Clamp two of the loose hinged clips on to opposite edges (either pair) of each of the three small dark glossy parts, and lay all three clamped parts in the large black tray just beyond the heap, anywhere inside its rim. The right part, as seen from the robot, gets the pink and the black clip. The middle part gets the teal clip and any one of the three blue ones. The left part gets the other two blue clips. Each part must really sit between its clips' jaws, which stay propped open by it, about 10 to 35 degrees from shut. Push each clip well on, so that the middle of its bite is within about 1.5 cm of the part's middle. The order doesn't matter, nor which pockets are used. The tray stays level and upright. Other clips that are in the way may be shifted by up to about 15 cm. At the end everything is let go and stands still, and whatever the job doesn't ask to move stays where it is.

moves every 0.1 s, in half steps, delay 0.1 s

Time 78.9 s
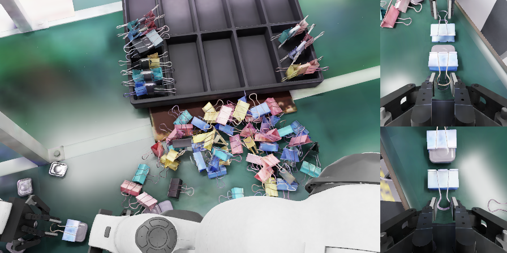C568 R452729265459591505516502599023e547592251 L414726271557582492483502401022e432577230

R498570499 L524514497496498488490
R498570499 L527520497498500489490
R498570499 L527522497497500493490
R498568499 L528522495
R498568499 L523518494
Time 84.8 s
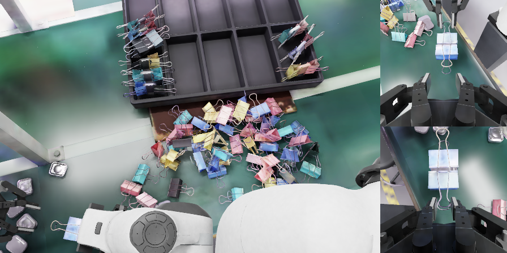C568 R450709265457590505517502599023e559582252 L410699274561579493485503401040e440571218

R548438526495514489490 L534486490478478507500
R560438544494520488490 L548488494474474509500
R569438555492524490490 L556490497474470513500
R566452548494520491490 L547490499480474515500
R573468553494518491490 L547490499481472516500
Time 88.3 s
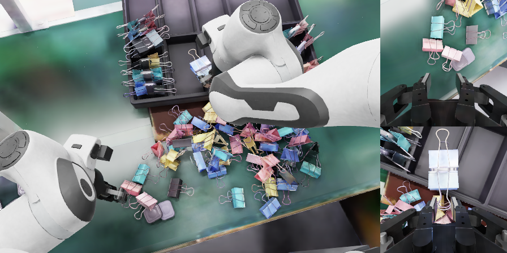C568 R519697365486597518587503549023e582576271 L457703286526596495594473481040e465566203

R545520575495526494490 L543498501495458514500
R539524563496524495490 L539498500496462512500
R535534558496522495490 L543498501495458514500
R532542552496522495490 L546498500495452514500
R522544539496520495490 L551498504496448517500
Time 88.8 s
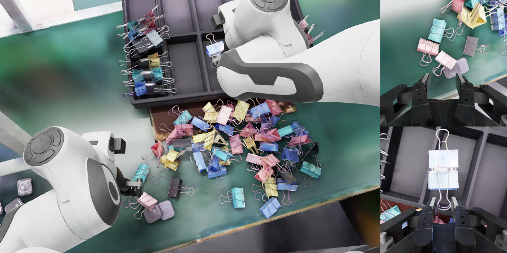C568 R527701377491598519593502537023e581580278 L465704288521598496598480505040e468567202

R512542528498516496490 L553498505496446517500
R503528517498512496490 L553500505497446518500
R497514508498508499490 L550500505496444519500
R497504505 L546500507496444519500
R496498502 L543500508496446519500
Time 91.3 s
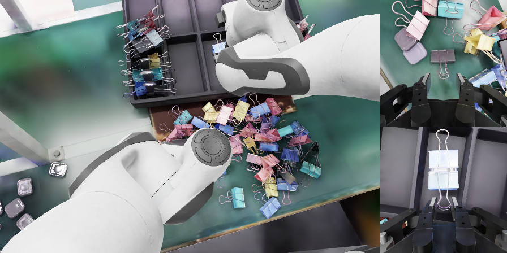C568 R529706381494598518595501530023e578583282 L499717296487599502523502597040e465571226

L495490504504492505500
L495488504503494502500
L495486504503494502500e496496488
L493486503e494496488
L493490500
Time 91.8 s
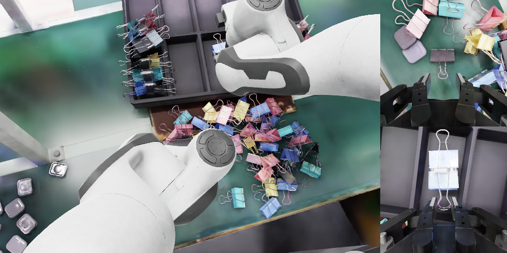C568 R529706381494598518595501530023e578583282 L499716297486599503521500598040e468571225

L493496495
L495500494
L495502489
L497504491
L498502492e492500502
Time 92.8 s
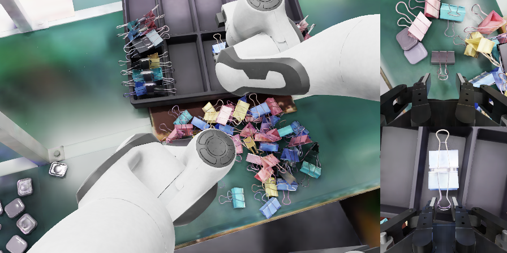C568 R529706381494598518595501530023e578583282 L498715296485599503520500598040e468571224

Le491500503
Le491500503
R500506500 L500508500
R498514499502498501490 L498514499501500498500
R497526501503498502490 L497526501
R497540501506496502490 L497538501502502497500
R496546502508496503490 L501544503503502495500
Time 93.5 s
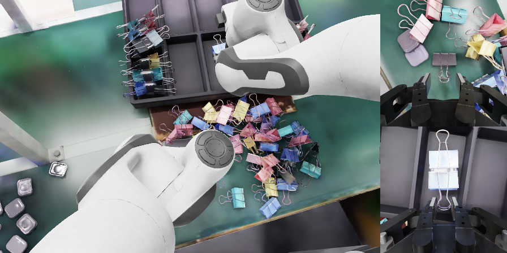C568 R529708381493598518595501530023e577584282 L496716296484599503520501598040e469571224

R497548501508496503490 L504546505502502494500
R498542499507496505490 L504544508
R497534501507496505490 L505538511
R499526502507496505490 L506532512
R502524501505496503490 L505530513
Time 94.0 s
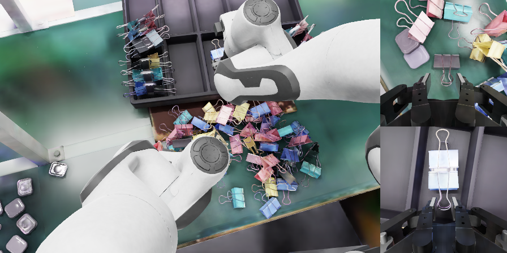C568 R528714381492598520595501531023e576587285 L496721295485599502519501598040e470572227

R503524499503496502490 L505526513
R503524499 L507524515
R503526499 L508520513e525510517
R503522499 L508518513e523510516
R503520499 L509518511502504497500
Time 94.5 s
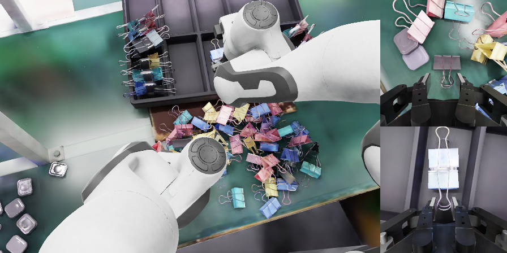C568 R528716381492598520595501531023e575587285 L495722295485599502518501598040e471573228

R503516502 L509518511502506497500
R503514502 L503516509
R503512502 L499512509
R503512502 L500506507
R503510499 L503500507
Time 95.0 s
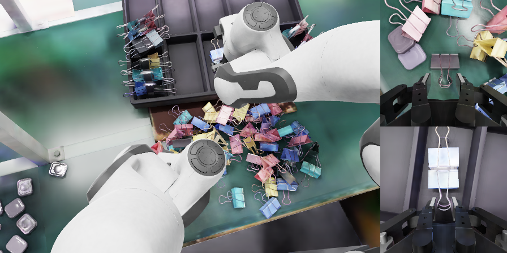C568 R528717381492597521595501531023e575588286 L496725296486599503521499598040e473573229

R501508498 L505498506
R501504498 L505496503
hold
hold
hold
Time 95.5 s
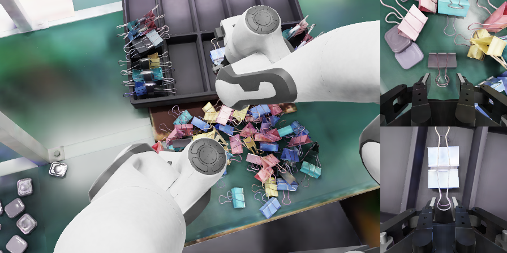C568 R528718381491597522595502532023e575588287 L497724297487599504521499598040e474574230

hold
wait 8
R500498500500500500516 L498500499500498500460
R500498500500500500516 L498500499500498500460
R500498500500500500516 L498500499500500500463
R500498500500500500509 L498500499500500500472
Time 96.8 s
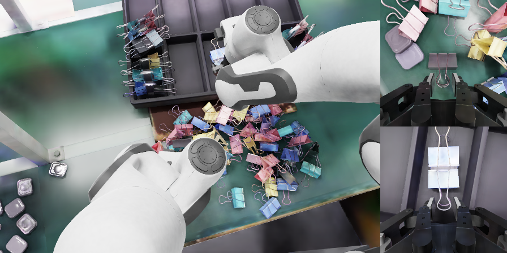C568 R528718381491597522595502532038e575588287 L496725297487599504521499598022e474574230

L500500500500500500478
L500500500500500500478
L500500500500500500478
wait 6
R502488497 L500490500
R502476494 L500482500
R504446491 L500458500
R507420483 L500434500
R509398480 L502414501
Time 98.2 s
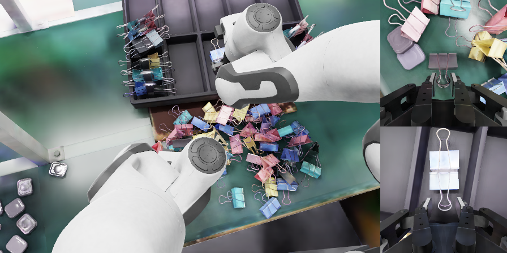C568 R528713382490597522595502532039e577586284 L496723296486599503520500598022e472573227

R513386477 L504404501
R513402477 L506414499
R515424479 L505432496
R515460481 L505456493
R515488486 L506476492
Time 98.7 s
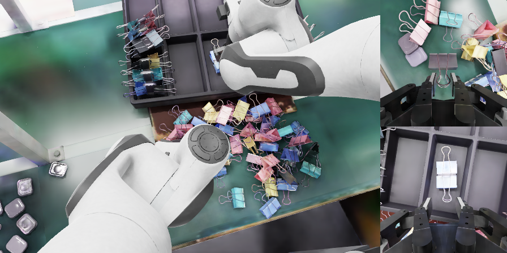C568 R527695380488597522595504532039e582579277 L496710298486599504519499598022e468569219

R515504489499500494500 L506488492
R513508492499500494500 L504494491
R512506494 L504494491
R511504495 L504494491
R509502497 L503494492
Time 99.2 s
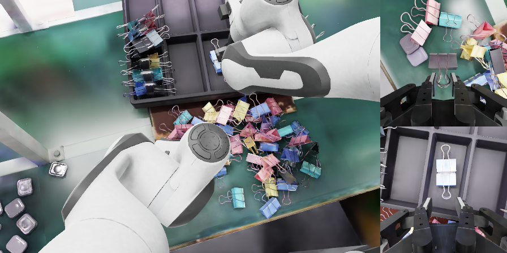C568 R528696379489597521594503533039e583578276 L496709297486599503520499598022e467569217

R507500497 L502494494
R502498497 L499494497
L498496499
R499498497
hold
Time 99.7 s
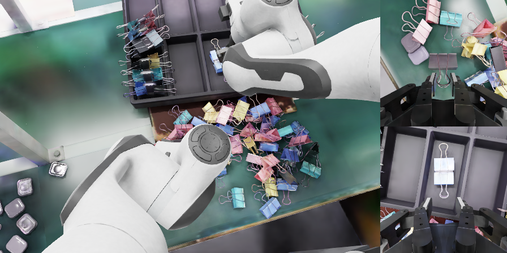C568 R529696379490597522594502533039e583578276 L497708296487599504521499598022e466568216

hold
hold
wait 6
L500498500500504500490
L497494501498508499490
L494482498498518496490
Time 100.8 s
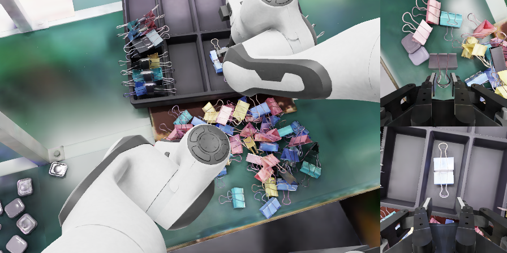C568 R529696378491597522595502532039e583578276 L496708296487599504522499597022e466568216

L490472498496526492490
L483460496495536489490
L478452492495542487490
L469456488496546485490
L464460485496548485490
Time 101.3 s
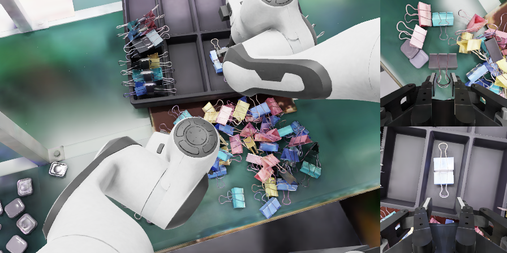C568 R529696378491597522595502532039e583578276 L494703297494600502544501590022e463567212

R494500491501496498500 L455472481497550486490
R491502482499492497500 L452482479499550484490
R480504459498482496520 L450490477499552484490
R470506438499474494520 L451494476500552483490
R462506418497464493517 L456494479501548484490
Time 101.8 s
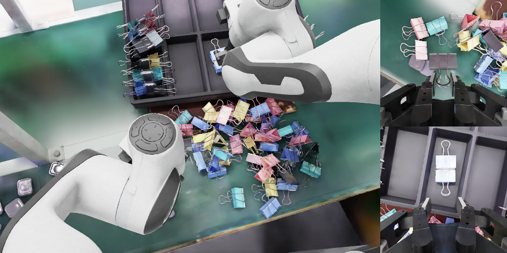C568 R527697375492597521593500537050e583577274 L485700294503600500570498571022e457566205

R459506408497458493509 L462494481501544484490
R466504418497462493500 L473494483503536485490
R468504420497460493500 L477496484503536485490
R469504418497458493500 L477496484503538485490
R474504426498462496500 L481498485504534488490
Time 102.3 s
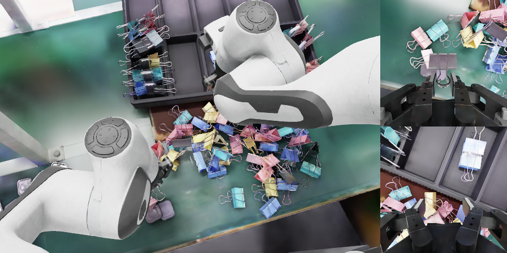C568 R520698359492598517582497557059e583575270 L477700292511599499586491551022e452566201

R471504422498460496500 L477498484505534486490
R469504418499458494500 L477496484503536485490
R471502426499460494500 L480496484503532485490e476502481
R467504421498460496500 L479496485503534485490e476504481
R465504420498458496500 L474496485506536485490
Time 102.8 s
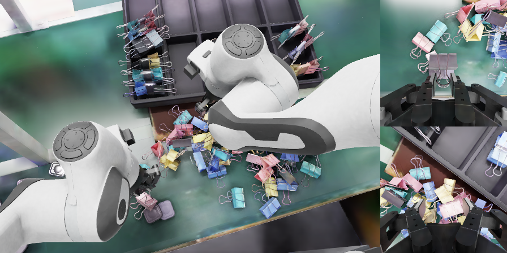C568 R514700345492599514568496573059e584573265 L471699290518598498594484531022e448567199

R470504428498462496500 L473498486506532487490
R470504423498460496500 L469498486506532487490
R468504420498458496500 L469496486506534485490
R471504429498460496500 L473496486506532485490
R467504424498460496500 L473496486507532486490
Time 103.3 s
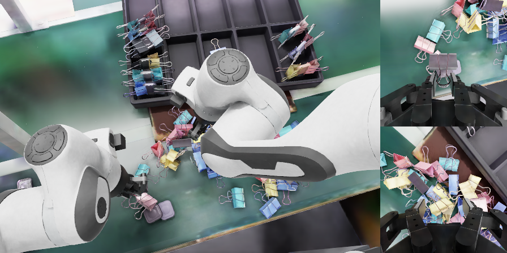C568 R507702330492599510549495587059e583572262 L464700288524597497597476509022e444567197

R467504421497458498500 L473496486509534484490
R470502428497462498500 L479498488507532486490
R467504424497460498500 L477498487509532484490
R465504420497458498500 L476498488509534484490
R468504427496462499500 L480498491507530486490
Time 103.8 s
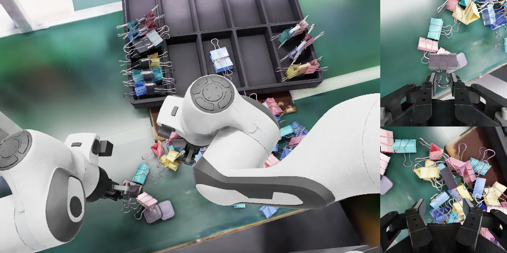C568 R501703316492599507528495596059e583572259 L458699286531595496594469487022e440568194

R466504423496460499500 L477498491510532485490
R464504419496458499500 L475496495510534485490
R466502426494462501500 L475496497509532487490e481506499
R464506422493462500500 L471494497510532485490
R462508418493460500500 L468494497512534486490
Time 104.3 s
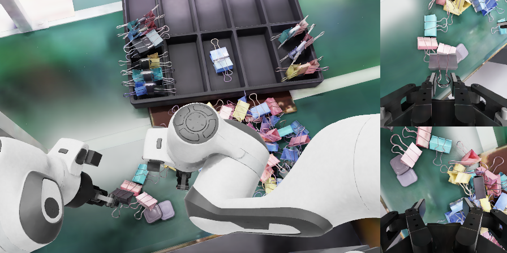C568 R495705302493600504505496600059e581572256 L453700283538592495587463466022e436569192

R467508428493464500500 L471496499511530488490
R464524429492460502500 L467496499513532485490
R463540431492456502500 L463496497514536483490
R470540448493464503500 L471496499510530485490
R471554458493466503500 L467496499512532486490
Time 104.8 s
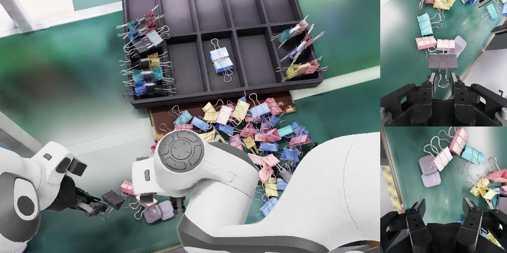C568 R491707289494600501482498598059e579572256 L446700281545589494574460446022e433571191

R470564467494466505500 L462496498515536486490
R472562478494468505500 L456496496519540484490
R474558485494474505500 L449498494520542482490e475508515
R476540493497482505500 L447498492523544482490e472510512
R476524500498488506500 L445498491523544482490
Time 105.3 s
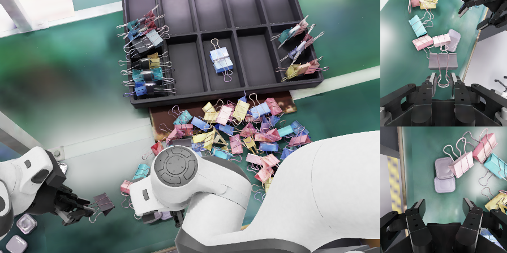C568 R490716284495600497467501594059e574575259 L439699279553585493553461425022e428572191

R475512505498490506500 L447498492524544480490
R475506505498492506500 L447498492524542480490
R475504505499494504500 L447498492525542481490
R475504505499494504500 L445498491527542482490
R478506504499496504500 L444500490527542482490
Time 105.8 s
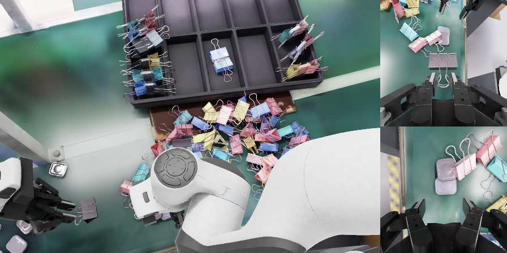C568 R489717284494600497465501594059e572576260 L430699277562578493526471408022e422575191

R486508503 L444500490527542482490
R492508502 L444502490528542481490
R499504502 L444502490529540479490
L444510490528538481490
R502496501 L444518490528536481490
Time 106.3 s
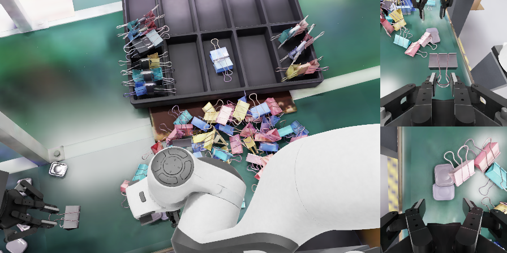C568 R487718284492600496463501593059e571577261 L420698274569572491499488401022e412582188

R503496499 L447542492523530484490
R503496499 L451564493519524486490
R503496499 L459586496511518491490
R503496499 L468600497505512493490
R503496499 L477584501501508496490
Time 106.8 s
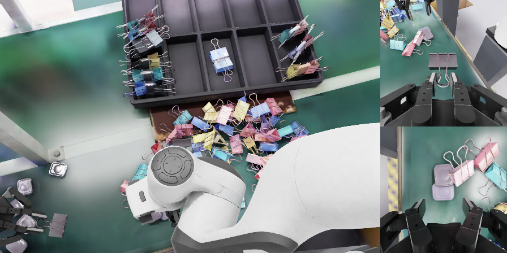C568 R486718284492600496463501593059e571577262 L413706271573567491485502401022e401592185

R503496499 L481582506
R503496499 L482580509
R503496499 L482574509498502506490
R503496499 L484568509498500506490
R503498499 L484556509498500506490
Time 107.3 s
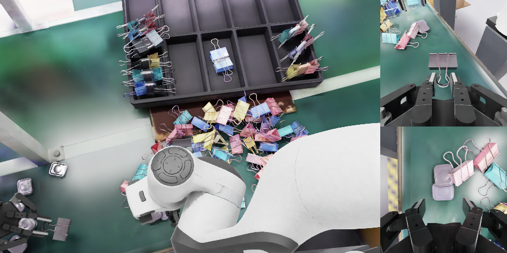C568 R486718284492600497463500593059e571577261 L412716271575565490484503401022e394600187

R504500498 L485548507497500508490
R506500499 L487550505497502508490
R506500499 L489556505495502507490
R506500499 L492562504495502507490
R504500498 L497568505495500507490
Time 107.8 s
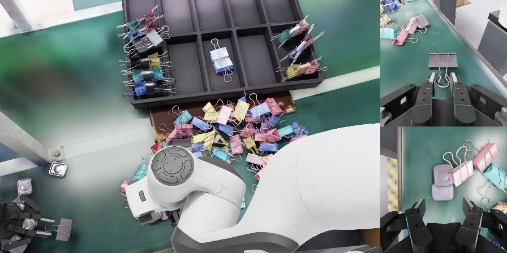C568 R486718284492600497463500593059e571577261 L412721271575565490484503401022e392603188

R504500498 L499566504498500506490e474542513
L502564504498500506490e475540512
L501564503497500508490
L503570502497500508490
L503574502497500508490
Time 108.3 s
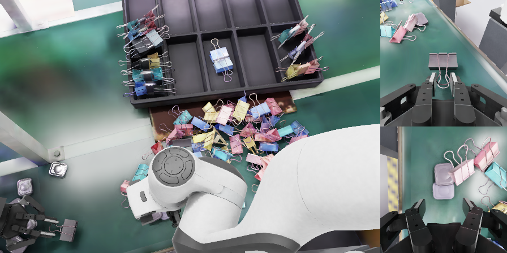C568 R487718284492600497463500593059e571577261 L413724271576564490483504401022e390605189

L503578502496500509490
L501582503496498509490
L496582502496498512490
L492584504496498512490
L488582504495498514490
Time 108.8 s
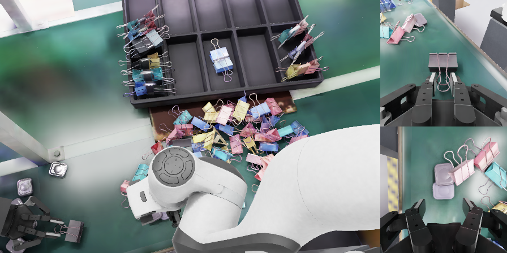C568 R487718284492600497463500593059e572577261 L416727271577563489483504402022e388608189

L482576505497498515490
L479574505497498515490
L478574504497496515490
L475572505497496515490
L475570505497496515490
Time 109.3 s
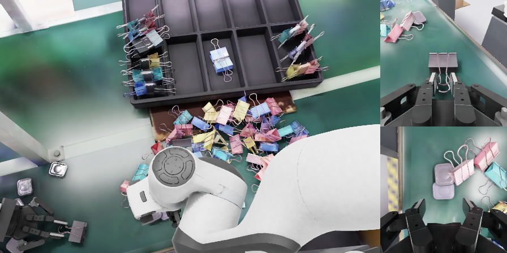C568 R487718284492600497464500593059e571577261 L417729271577562489483504402022e387609190

L475570505497496515490
L475570505497498515490
L475570505497498515490
L475570505497498515490
L475570505497498515490
L475570505497498515490
R500508500 L475570505497498515490
R500516500 L475570505497498515490
R499532502 L475570505497498515490
R497548501 L475570505497498515490
R493558503500498500500 L475570505497498515490
R491562503 L475570505497498515490
R487558505 L475570505497498515490
R484548506 L475570505497498515490
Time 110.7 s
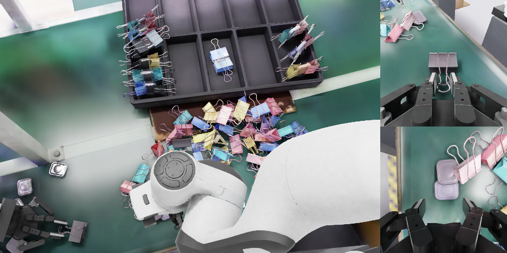C568 R489725283494600496464502593059e568579264 L417729271577562489483504402022e387610189

R481540506 L475570505497498515490
R480534508 L475570505497498515490
R477532508 L475570505497498515490
R479532510 L475570505497498515490
R479532510 L475570505497498515490
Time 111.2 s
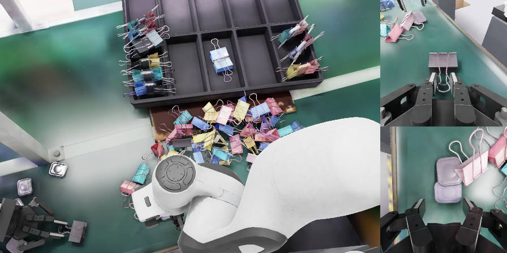C568 R489729283494600495463502593059e566582266 L417729271578562489483504402022e387610189

R480530508 L475570505497498515490
R480526508 L475570505497498515490
R482520509 L476570503497498515490
R482516509 L476570503497498515490
R482514509 L476570503496498517490
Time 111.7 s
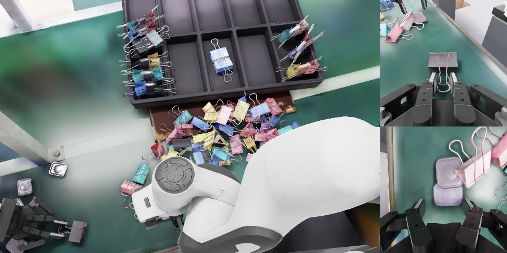C568 R488731283494600495464502593059e564583267 L417729271578562489483504402022e387610189

R482514509 L476570503496498517490
R485514507 L476570503496498517490
R491512503 L476570503497498515490
R496508502 L476570503497498515490
R499502502 L476570503497498515490
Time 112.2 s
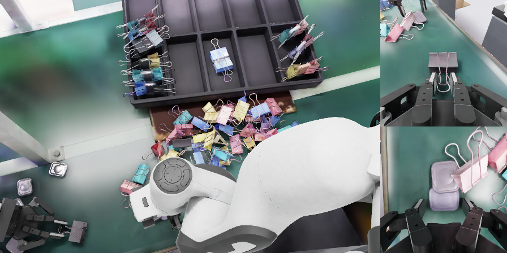C568 R486733284493600496463501593059e562584267 L417729271578562489483504402022e387610190

L476570503497498515490
R500496500 L476568503497498515490
R500496500 L476568503497498515490
R503496499 L476568503497498515490
R503496499 L476568503497498515490
R503496499 L476568503497498515490
R503496499 L476568503497498515490
R503496499 L476568503497498515490
R503496499 L476568503497498515490
R503496499 L476568503497498515490
R503496499 L476568503497498515490
R503496499 L476568503497498515490
R504498498 L476568503497498515490
R504498498 L476568503497498515490
R504500498 L476568503497498515490
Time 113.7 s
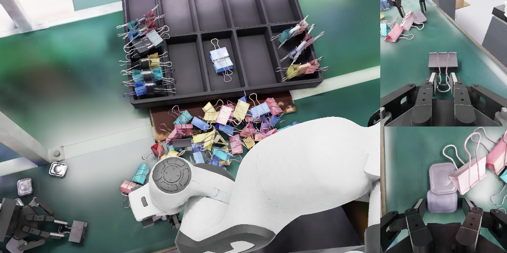C568 R486733284492600497463500593059e562585268 L417729271578562489483504402022e387610189

R505500496 L476568503497498515490
R505500496498498499460 L476568503497498515490
R504500498500498500460 L476568503497498515490
R503500499500500500460 L476568503497498515490
R503500499500500500460 L476568503497498515490
R502502501498500499460 L476568503497498515490
